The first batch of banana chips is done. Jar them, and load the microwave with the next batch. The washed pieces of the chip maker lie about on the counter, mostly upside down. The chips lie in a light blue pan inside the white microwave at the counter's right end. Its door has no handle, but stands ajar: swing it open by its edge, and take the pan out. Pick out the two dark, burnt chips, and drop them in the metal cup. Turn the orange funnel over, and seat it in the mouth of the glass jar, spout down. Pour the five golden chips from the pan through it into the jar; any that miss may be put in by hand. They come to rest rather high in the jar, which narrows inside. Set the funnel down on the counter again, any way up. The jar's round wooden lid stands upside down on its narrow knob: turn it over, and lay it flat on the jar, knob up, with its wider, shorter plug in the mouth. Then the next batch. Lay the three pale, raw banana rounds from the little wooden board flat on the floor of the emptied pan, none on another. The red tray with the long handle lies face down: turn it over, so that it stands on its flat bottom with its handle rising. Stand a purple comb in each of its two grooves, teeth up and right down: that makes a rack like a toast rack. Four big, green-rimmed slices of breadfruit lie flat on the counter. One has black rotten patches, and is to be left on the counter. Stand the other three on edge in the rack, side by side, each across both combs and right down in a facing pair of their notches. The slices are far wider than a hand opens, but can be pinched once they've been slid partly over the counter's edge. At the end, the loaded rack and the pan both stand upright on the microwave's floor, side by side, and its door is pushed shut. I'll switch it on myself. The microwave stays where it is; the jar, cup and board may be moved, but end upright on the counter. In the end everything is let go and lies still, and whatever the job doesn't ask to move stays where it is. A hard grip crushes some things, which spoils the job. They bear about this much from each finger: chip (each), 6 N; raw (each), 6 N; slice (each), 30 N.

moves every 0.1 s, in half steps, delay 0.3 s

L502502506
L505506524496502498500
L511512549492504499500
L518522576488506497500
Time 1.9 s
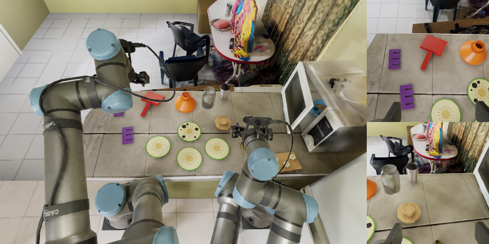C555 R569669367520555581598487485088 L451642394499588548600499504087

L529536598483506497500
L540554617479508495500
L556574632478508496500
L569598640476510498500
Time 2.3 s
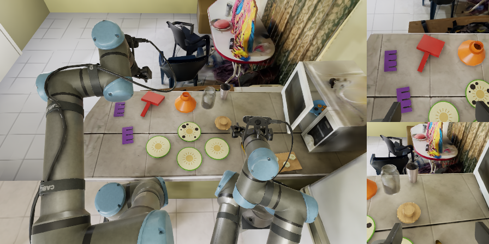C555 R569669367520555581598487485088 L453645403502590543600498501087

L584620641476510500500
L600642635474510501500
L612660624475510503500
L620674608475510506500
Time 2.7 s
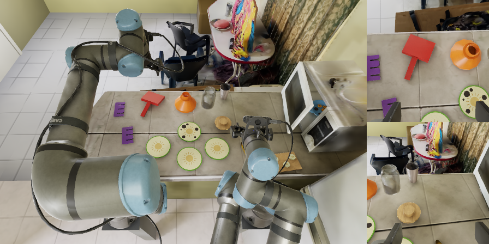C555 R569669367520555581598487485088 L464660428505595529600495497087

L620680588477510506500
L615678567479508505500
L603664547482508506500
L587642531485506506500
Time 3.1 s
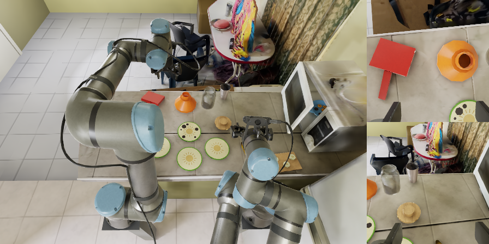C555 R569669367520555581598487485088 L484689450504599513600497491087

L567612518489506505500
L541572510492504503500
L520532503
L506508501
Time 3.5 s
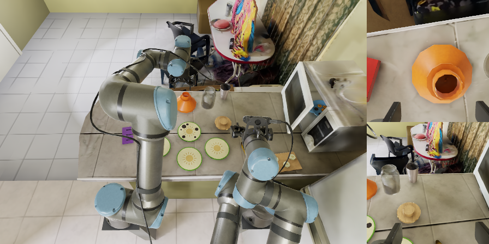C555 R569669367520555581598487485088 L502718458501600502599499487087

hold
hold
hold
R501498502
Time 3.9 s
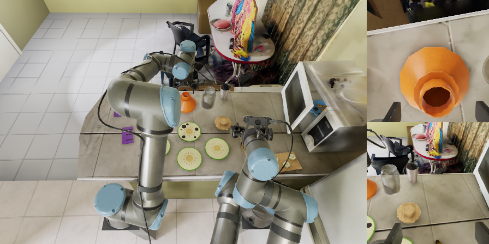C555 R569669367520555581598487485088 L506724459500600500599500485087

R506492505496502501500
R514484509490502500500
R524476517483504500500
R532470524480504500500
R543464533477506502500
R552460541472508503500
R563460553469508505500
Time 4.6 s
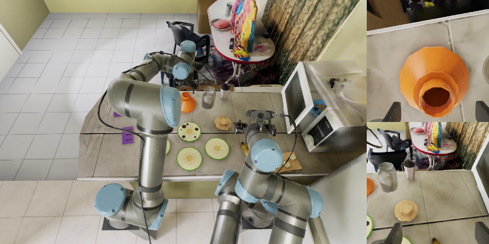C555 R572666369521560577598486484088 L506724459500600500599500485087

R573464563465506506500
R586468571465506506500
R594476580463506507500
R608486585463506510500
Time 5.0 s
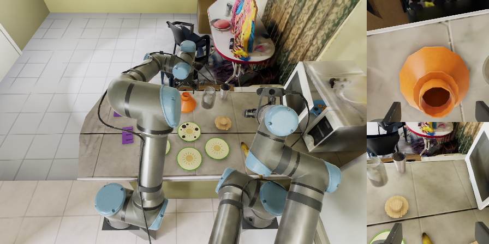C555 R581659377523573564597485482088 L506724459500600500599500485087

R618498588462504512500
R624512590463504514500
R628526588465504513500
R630538584465504513500
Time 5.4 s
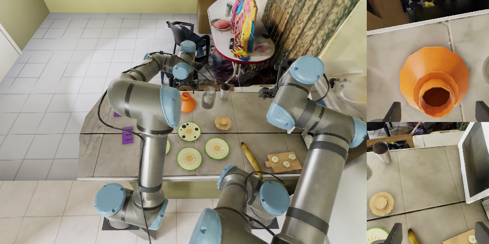C555 R599655392520587544597486482088 L506724459500600500599500485087

R629548577468502513500
R623558569471502514500
R618564558473502514500
R606564547476502515500
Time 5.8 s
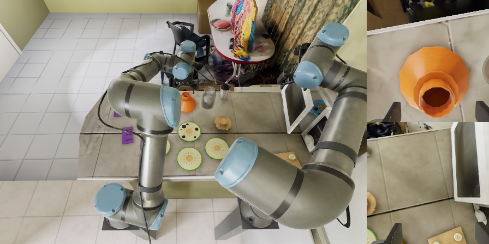C555 R623659408513596523598491483088 L506724459500600500599500485087

R591560538481502514500
R573554529485500511500
R554544520489500508500
R534528513494500505500
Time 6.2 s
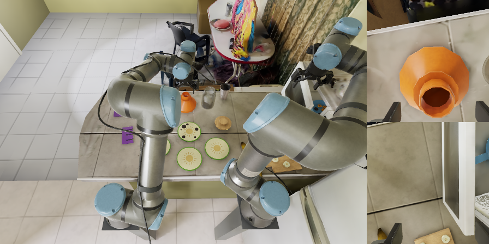C555 R643670418504600507598497483088 L506724459500600500599500485087

R515512504
R506504501
hold
hold
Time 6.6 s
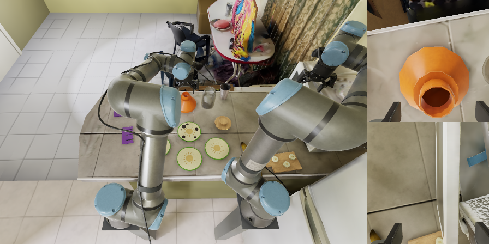C555 R652677422500600500598500482088 L506724459500600500599500485087

hold
R500512500
R500524500
R499534498
R500534500
R497534500
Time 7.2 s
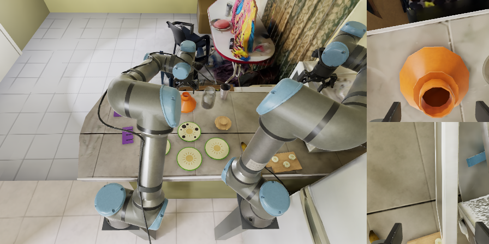C555 R653678422500600500598500482088 L506724459500600500599500485087

R498534501
R497536500
R498534501
R486522505500504500500
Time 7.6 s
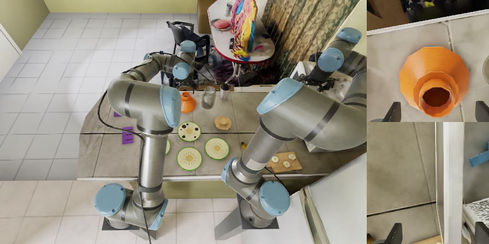C555 R653684422500600500598500482088 L506724459500600500599500485087

R477510512500506500500
R469502515500510500500
R470502517500510500500
R470502517500510500500
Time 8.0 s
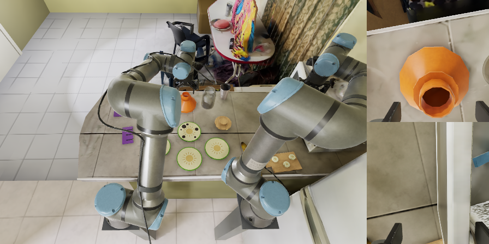C555 R652689422500600500598500481088 L506724459500600500599500485087

R468502518500508500500
R470502517500508500500
R472502520500510500500
R476500522500512500500
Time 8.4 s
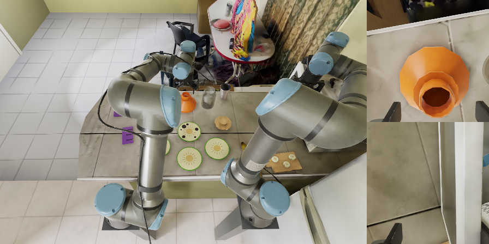C555 R646689425500600500597500475088 L506724459500600500599500485087

R476500525500514500500
R475500523500514500500
R473502524500514500500
R473500524500514500500
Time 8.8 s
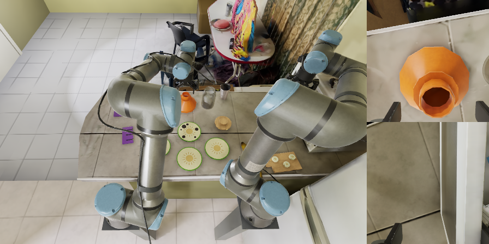C555 R642690428500600500595500469088 L506724459500600500599500485087

R480500520500512500500
R481500521501512502500
R482502523500512503500
R478500528498514501500
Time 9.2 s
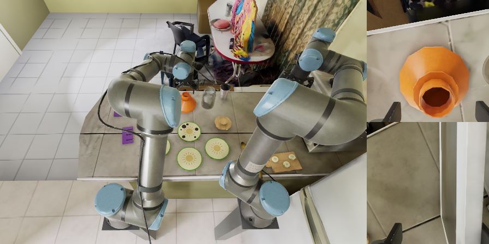C555 R638690432501600500592500461088 L506724459500600500599500485087

R477500526500514500500
R477500526500514500500
R480502527500514500500
R485502521500510500500
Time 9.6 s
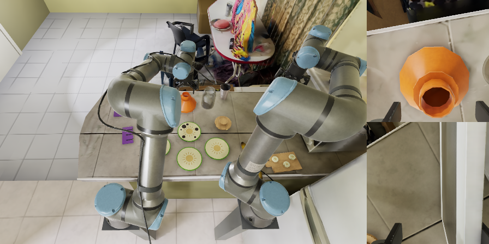C555 R634690437500600500588500453088 L506724459500600500599500485087

R485500521500510500500
R485500523500512500500
R482500530498514501500
R482502530500514500500
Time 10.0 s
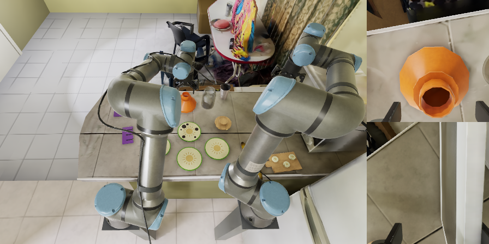C555 R631690441500600500584500446088 L506724459500600500599500485087

R482500530500514500500
R481502528500516500500
R485500531500516500500
R485502531500514500500
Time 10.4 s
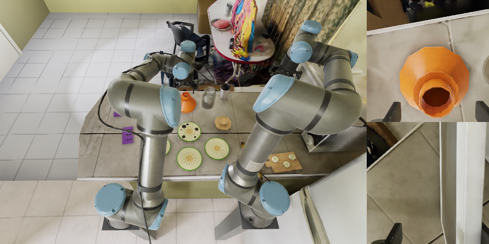C555 R628690446500600500579500439088 L506724459500600500599500485087

R486500532500514500500
R488500531500514500500
R488500531501516502500
R488502528501514502500
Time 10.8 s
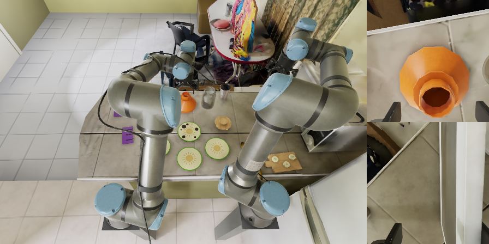C555 R626690451501600500573500432088 L506724459500600500599500485087

R489502530498514501500
R491502531498514501500
R492500533500516500500
R493500532500516500500
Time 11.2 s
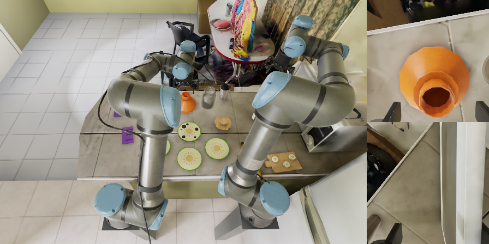C555 R624690457500600501566500425088 L506724459500600500599500485087

R492500533500516500500
R494502526500514500500
R494502526500514500500
R497502530500514500500
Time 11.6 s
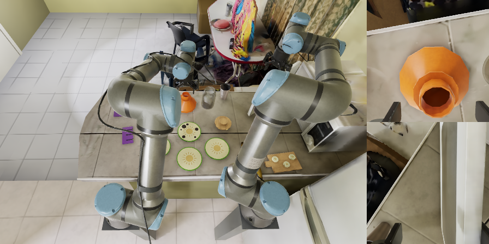C555 R623690463500600500559500419088 L506724459500600500599500485087

R497500534498516501500
R499502533500516500500
R497500534500518500500
R498502524500512500500
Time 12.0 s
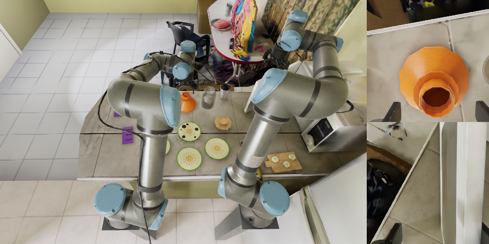C555 R623690468500600500551500414088 L506724459500600500599500485087

R500500524498512501500
R501502526500514500500
R502502533500518500500
R502502533500518500500
